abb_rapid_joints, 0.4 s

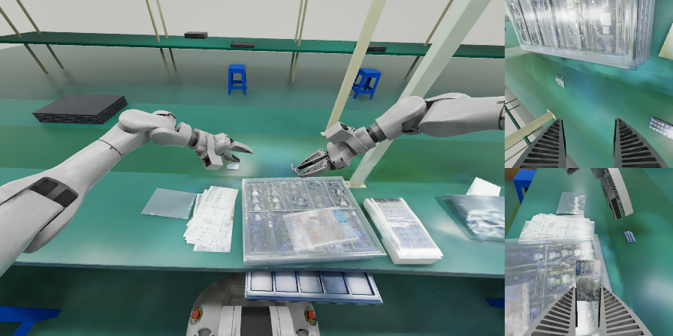R joints 65 -67 -142 -95 55 4 48, 515 -170 192, 11 66 -74, 99 -9 8, 31. L joints 12 45 36 -85 59 -53 -27, 628 55 166, 42 -66 -63, 7 71 -70, 70. Base. Camera 52 25 651, 72 -1 -70, 0 -100 2
T_ROB_R: MoveAbsJ [65.0,-66.9,-141.5,-95.2,54.6,3.8,48.1], vmax, fine, tool0;
T_ROB_R: g_MoveTo 31.0;
T_ROB_L: MoveAbsJ [12.2,44.9,35.7,-85.2,58.9,-52.7,-26.9], vmax, fine, tool0;
T_ROB_L: g_MoveTo 70.3;
Set_base [0.0,0.0,0.0];

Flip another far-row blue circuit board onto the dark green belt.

T_ROB_R: MoveAbsJ [42.7,-67.0,-135.1,-86.3,72.4,33.6,46.2], vmax, fine, tool0;
T_ROB_R: g_MoveTo 25.7;
T_ROB_L: MoveAbsJ [23.6,47.8,29.4,-82.6,55.3,-57.6,-1.0], vmax, fine, tool0;
T_ROB_L: g_MoveTo 70.6;
